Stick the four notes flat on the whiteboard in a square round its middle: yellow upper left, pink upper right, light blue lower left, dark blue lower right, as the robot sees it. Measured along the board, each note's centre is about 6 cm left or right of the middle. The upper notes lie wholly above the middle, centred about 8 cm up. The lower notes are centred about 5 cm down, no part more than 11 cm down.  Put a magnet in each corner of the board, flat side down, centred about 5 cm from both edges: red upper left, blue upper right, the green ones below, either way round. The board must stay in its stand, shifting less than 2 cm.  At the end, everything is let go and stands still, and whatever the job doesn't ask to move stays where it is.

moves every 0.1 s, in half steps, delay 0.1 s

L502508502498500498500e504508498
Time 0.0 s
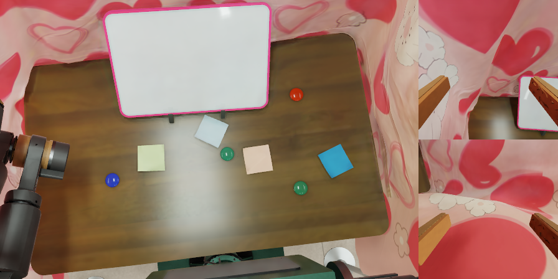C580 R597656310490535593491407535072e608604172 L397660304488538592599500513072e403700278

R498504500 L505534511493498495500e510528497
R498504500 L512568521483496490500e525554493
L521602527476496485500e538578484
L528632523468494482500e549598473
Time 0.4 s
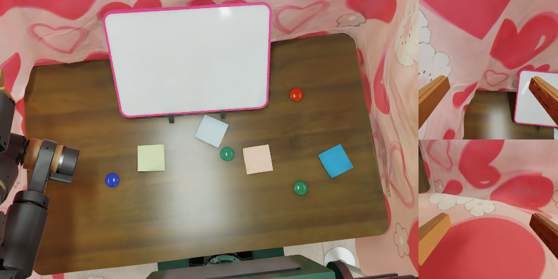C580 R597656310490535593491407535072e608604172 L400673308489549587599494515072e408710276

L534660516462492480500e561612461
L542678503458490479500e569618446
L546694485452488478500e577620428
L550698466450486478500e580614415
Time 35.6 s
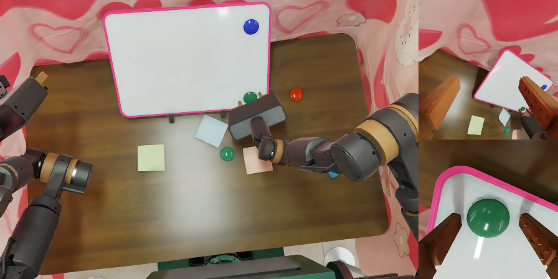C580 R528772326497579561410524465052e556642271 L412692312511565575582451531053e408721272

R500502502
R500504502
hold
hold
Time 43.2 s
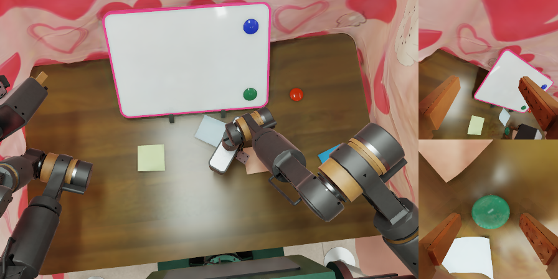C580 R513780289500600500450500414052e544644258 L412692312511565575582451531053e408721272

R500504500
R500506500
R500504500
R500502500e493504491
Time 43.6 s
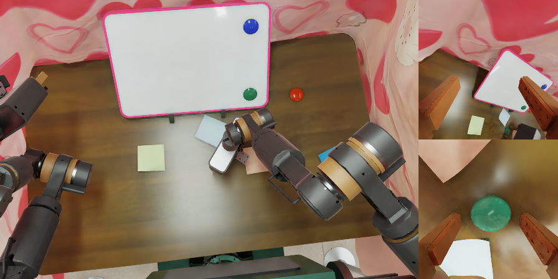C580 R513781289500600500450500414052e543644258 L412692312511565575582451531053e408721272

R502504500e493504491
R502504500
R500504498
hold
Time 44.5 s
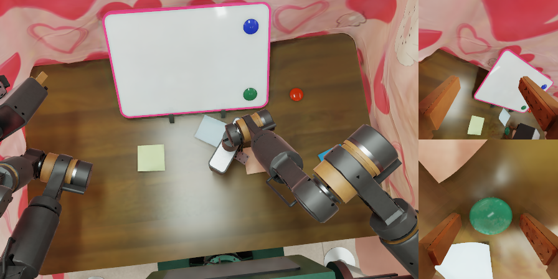C580 R513782288500600500450500414052e542645257 L412692312511565575582451531053e408721272

R500502500
R500502500
R500504500
hold
R500504500
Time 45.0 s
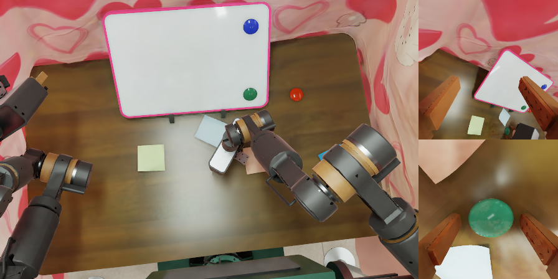C580 R513783289500600500450500413052e542646257 L412692312511565575582451531053e408721272

R500500500
R500500500
R500500498
R500498500
R500498500
R500500500500500500494
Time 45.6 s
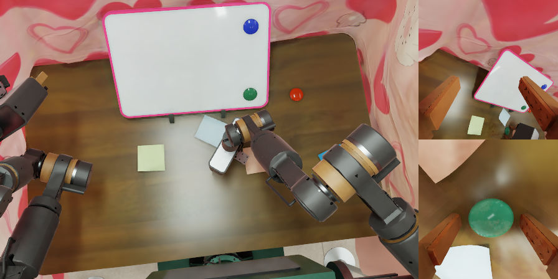C580 R513783289500600500450500413052e542646257 L412692312511565575582451531053e408721272

R500502500500500500494
R500502500500500500486
R500500500500500500488
R500500500500500500494
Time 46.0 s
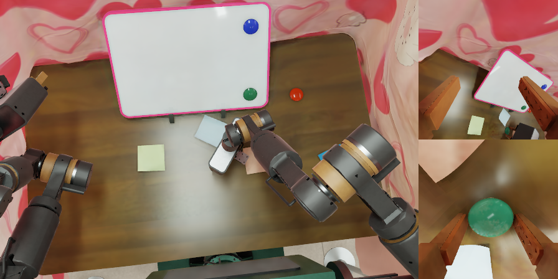C580 R513783289500600500450500413039e542646257 L412692312511565575582451531053e408721272

hold
hold
hold
R500484500500500500507
R500470500
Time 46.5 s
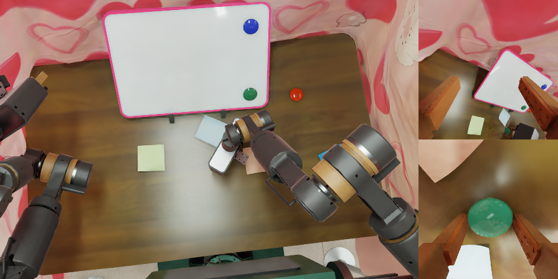C580 R513782289501600500450500413038e543644256 L412692312511565575582451531053e408721272

R500436500
R500406500
R500442502
R499484506
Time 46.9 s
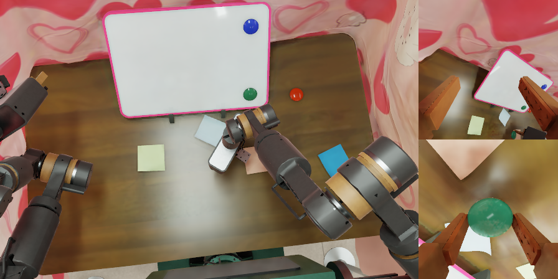C580 R512768289500600500449500414039e544637252 L412692312511565575582451531053e408721272

hold
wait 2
R494502501500498502500e500502502
R477506505503492506500e499506506
R455512509507484511500e499510510
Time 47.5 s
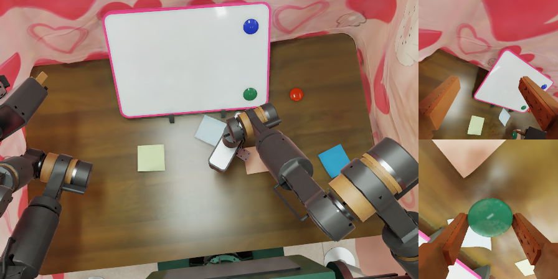C580 R511769289499600501452501412039e544637252 L412692312511565575582451531053e408721272

R432516510510478517500e496518516
R416518514514474522500e496522520
R401516517517470524500e495528524
R391512518521470527500e495532526
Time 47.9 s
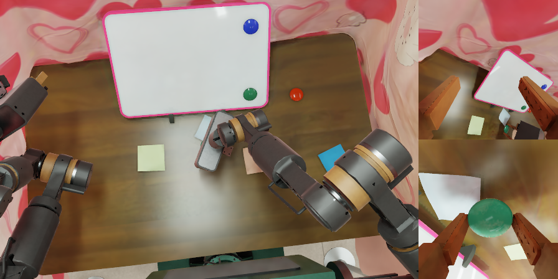C580 R493772294481598511471505404039e544641256 L412692312511565575582451531053e408721272

R387508519525470527500e495536526
R388500525529472526500e493540525
R394492528532476522500e493542525
R402486533534482520500e495542524
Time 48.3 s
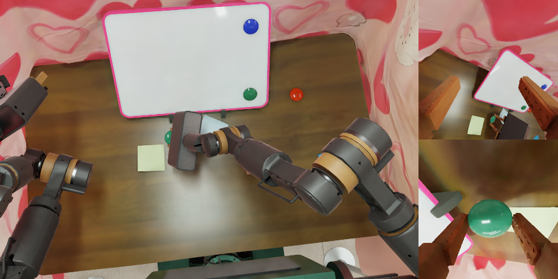C580 R468772300459588526489523403039e543649261 L412692312511565575582451531053e408721272

R414482534534486516500e495544524
R431482536533490512500e495544522
R447482540535494508500e496544520
R463486540532500502500e496544518
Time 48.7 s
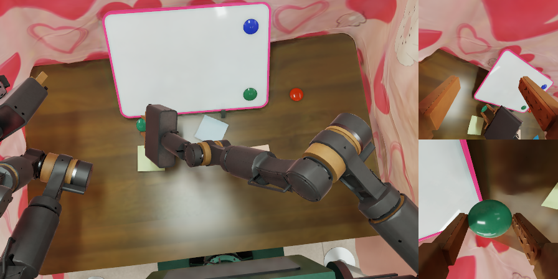C580 R452767309448573544494548413039e542658266 L412692312511565575582451531053e408721272

R478486536529502497500e496540514
R488490531523504497500e499534512
R499494530519506494500e497530510
R503498523515506494500e497524506
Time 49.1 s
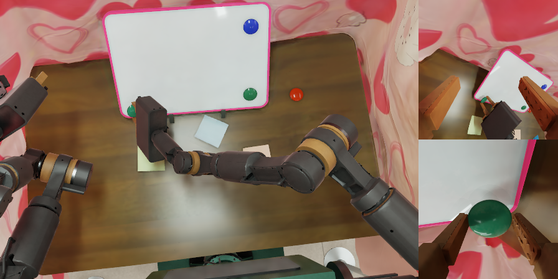C580 R449764317452565559494565424039e541665268 L412692312511565575582451531053e408721272

R504500515511504495500e500518504
R503500508e500510504
Re500502502
hold
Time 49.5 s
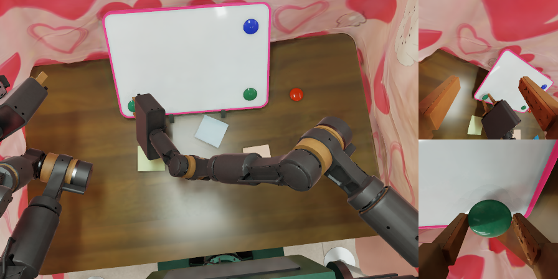C580 R449764319454563563494569428039e541668269 L412692312511565575582451531053e408721272

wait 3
R500502500
R500504502
R502504504
R502504504500500498500
R500504502
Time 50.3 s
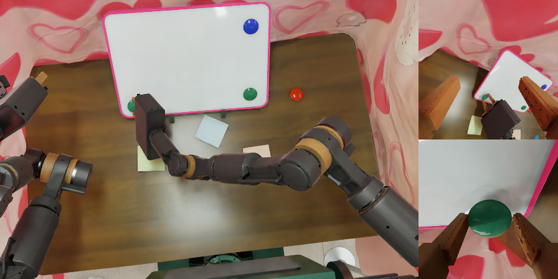C580 R449765319454563563494568427039e541669269 L412692312511565575582451531053e408721272

R498504502
R500506504
R500506504
R500504502
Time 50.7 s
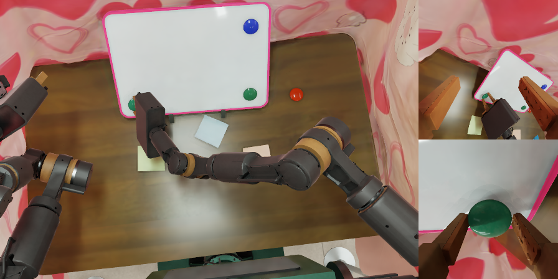C580 R449766320455563563494568427039e541670269 L412692312511565575582451531053e408721272

R500504502
R500504504
R500502502
R500502502
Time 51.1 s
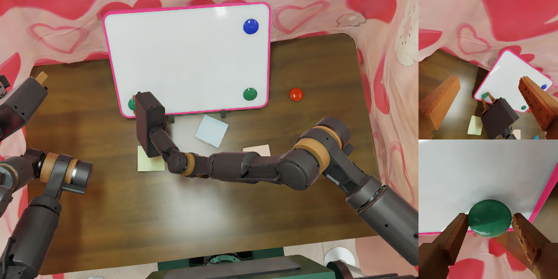C580 R449766321455563563494568427039e541671270 L412692312511565575582451531053e408721272

hold
R500502502
hold
R500502502
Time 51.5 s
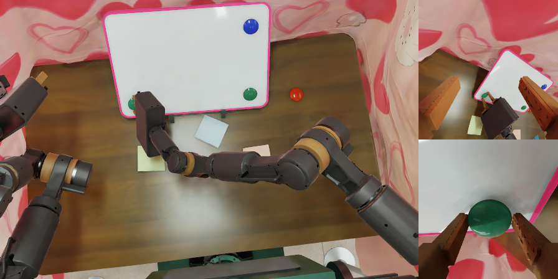C580 R449767321455563563494568427039e541671270 L412692312511565575582451531053e408721272

R500504502
hold
hold
R500502502
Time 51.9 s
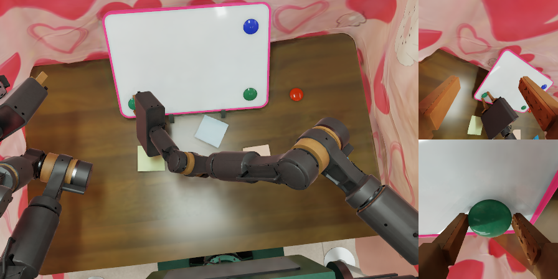C580 R449767321455563563494568427039e541671270 L412692312511565575582451531053e408721272

hold
hold
hold
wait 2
R500500500500500500514
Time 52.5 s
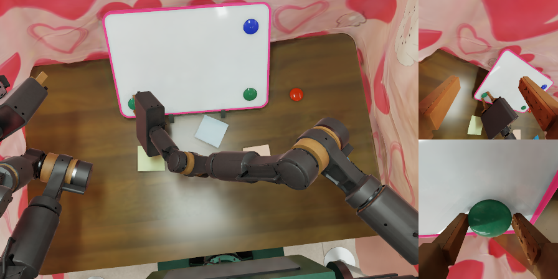C580 R449767321455563563494568427039e541672270 L412692312511565575582451531053e408721272

R500500500500500500514
R500500500500500500507
hold
hold
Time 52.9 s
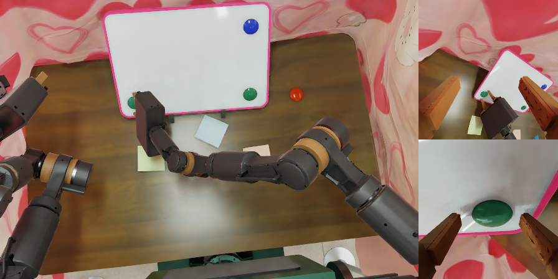C580 R449767321455563563494568427052e541670269 L412692312511565575582451531053e408721272

hold
R501490492
R502480486
R501458474
R502440462
R501464476
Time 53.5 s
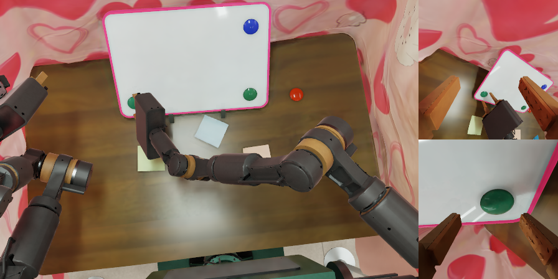C580 R450759317455563563495569427052e541665268 L412692312511565575582451531053e408721272

R500490496
hold
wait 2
R502498500502496498500e502494500
R513492506505486493500e512478503
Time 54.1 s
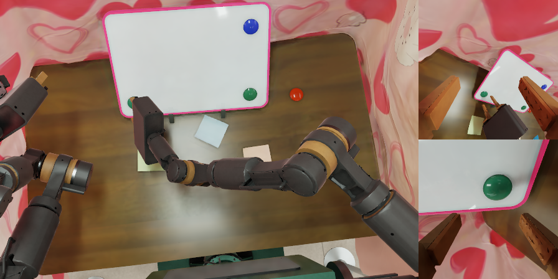C580 R449758315454563563496569428052e542659267 L412692312511565575582451531053e408721272

R533488512506474485500e523454507
R561486515507466477500e536434506
R593486515508462469500e544418499
R628490509503462460500e552406490
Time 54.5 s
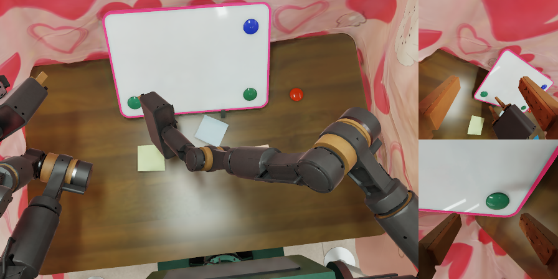C580 R462756316451569553525570433052e548648267 L412692312511565575582451531053e408721272

R667486505499466454500e559398481
R690482492494474451500e562398469
R702476481490480450500e563404461
R698468475489486454500e562412455
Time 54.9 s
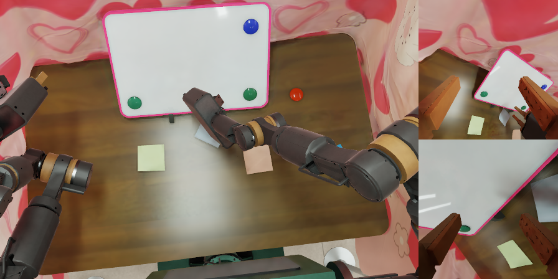C580 R501753314469587539562550440052e560628262 L412692312511565575582451531053e408721272

R674466472490494463500e553428456
R634472469491496473500e541448462
R580480483496498483500e525470475
R531492495501500494500e509488491
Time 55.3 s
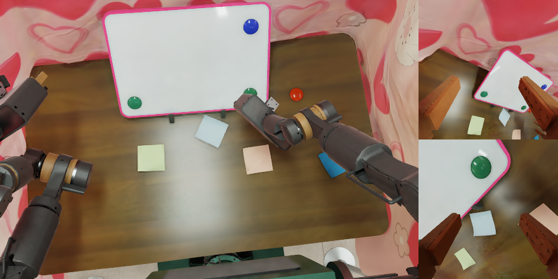C580 R530748308487594532573531439052e569616255 L412692312511565575582451531053e408721272

R506498499
hold
R504500498
R504500498
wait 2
R513508510496504498500e501506510
R540530537489514495500e500524534
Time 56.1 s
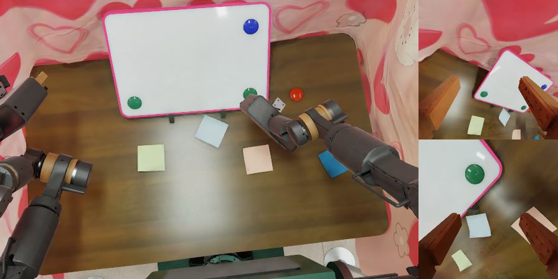C580 R532749308489594532574529439052e570617257 L412692312511565575582451531053e408721272

R573556565481522492500e499548562
R596574579475526489500e501568581
R600586576471526491500e504584589
R595586569472522495500e505592583
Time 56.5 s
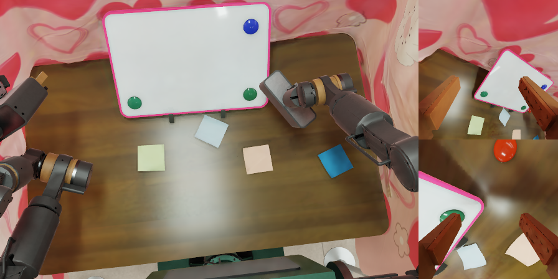C580 R550763323500599515562512422052e570629270 L412692312511565575582451531053e408721272

R579580551476516499500e506590569
R554564536480508502500e506576553
R532540520488504501500e505550531
R513516508e501518510
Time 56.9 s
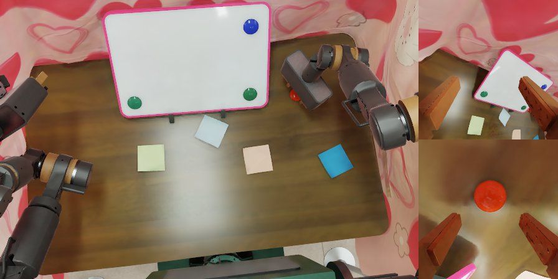C580 R563776332501600500555500417052e571643281 L412692312511565575582451531053e408721272

hold
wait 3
R502502500
R502504502
R500506502
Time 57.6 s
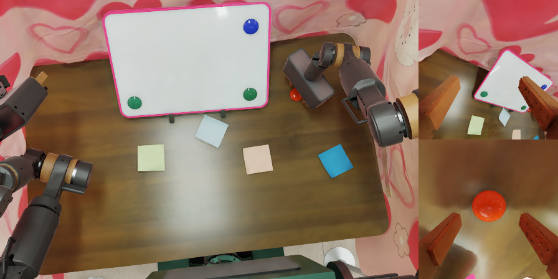C580 R563777332501600500555499416052e571646283 L412692312511565575582451531053e408721272

R500506500
R500506500
R500506502
R502504502
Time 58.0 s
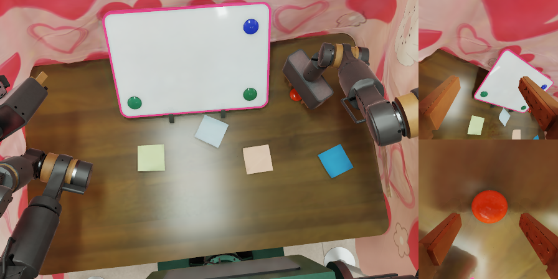C580 R563779332500600499555499416052e571646283 L412692312511565575582451531053e408721272

R502504500
R500506500
R500506502
R500506502
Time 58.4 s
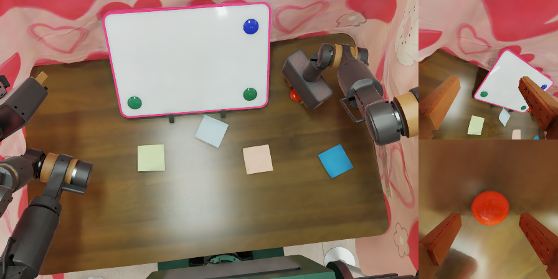C580 R563780332501600499555499416052e571647284 L412692312511565575582451531053e408721272

hold
R500502500
R502504500
R502506500
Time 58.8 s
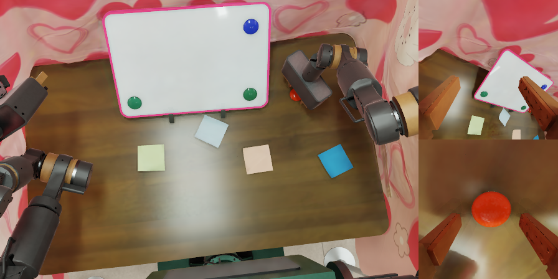C580 R563780332501600499555499416052e571648284 L412692312511565575582451531053e408721272

R500504500
R500504500
R500504500
hold
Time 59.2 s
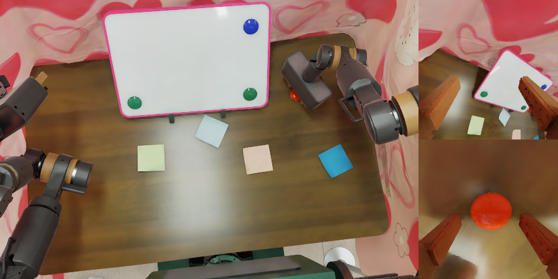C580 R563781332501600499555499416052e571649284 L412692312511565575582451531053e408721272

R500502500
R500504500
hold
R500502500
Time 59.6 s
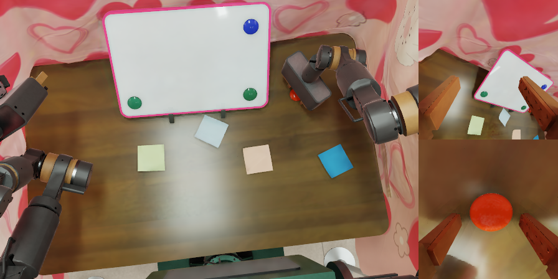C580 R563782332501600499555499416052e571649285 L412692312511565575582451531053e408721272

R500504502
R500504500
R500502500
R500502500
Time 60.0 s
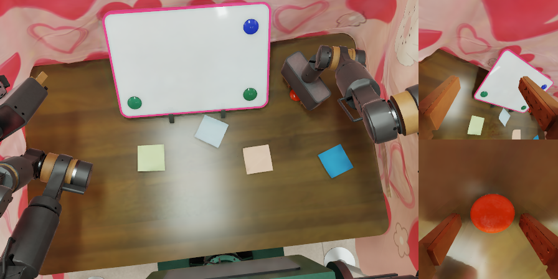C580 R563783332501600499555499417052e571650285 L412692312511565575582451531053e408721272

R500504500
R502504500
R500502500
R500502500
R500504500
R500500500
R500500500
hold
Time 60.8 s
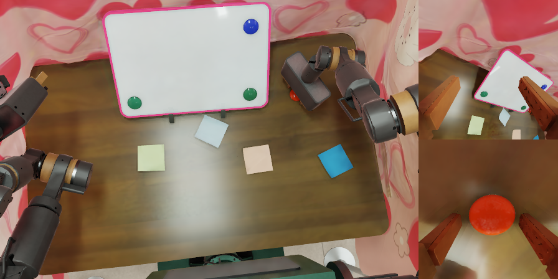C580 R563783332500600500555499417052e571650285 L412692312511565575582451531053e408721272

hold
R500502500498500500494
R500502500498500500494
R500500500500500500486
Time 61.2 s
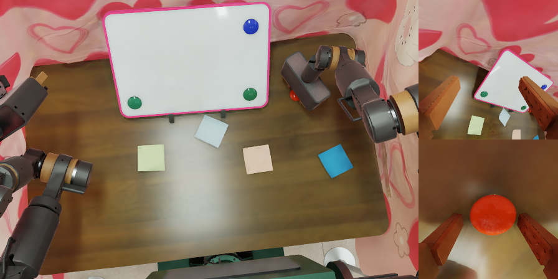C580 R562783332500600499555499416047e571650285 L412692312511565575582451531053e408721272

R500500500500500500488
R500502500500500500494
hold
hold
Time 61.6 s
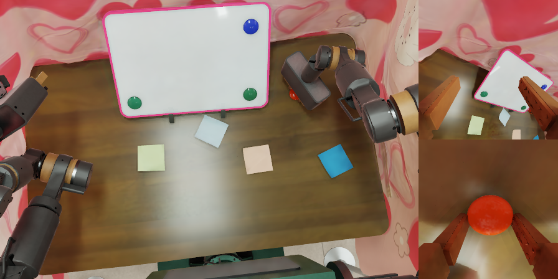C580 R563783332500600500555499416038e571649284 L412692312511565575582451531053e408721272

hold
R500484500500500500507
R500470498
R482440500
R464412500
R475446503
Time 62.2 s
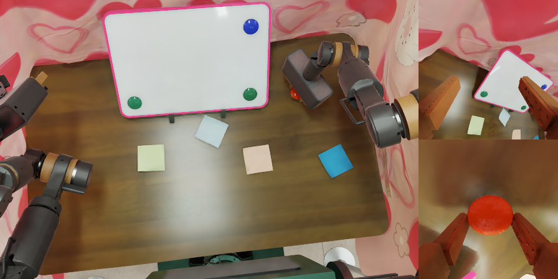C580 R560771331500600499554499416038e570644281 L412692312511565575582451531053e408721272

R494486503
hold
hold
hold
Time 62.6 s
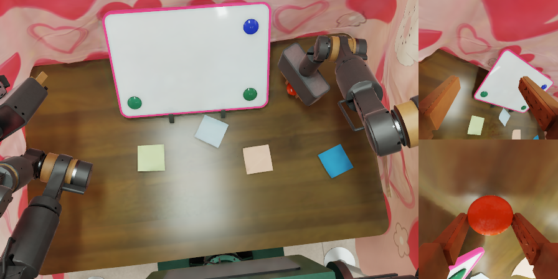C580 R558769332500600500555500416038e569639277 L412692312511565575582451531053e408721272

R488482501504498502500e501484490
R456438499517496512500e505440460
R427392488528492519500e508400426
R418368474534488518500e511386401
R428380461531488514500e512402399
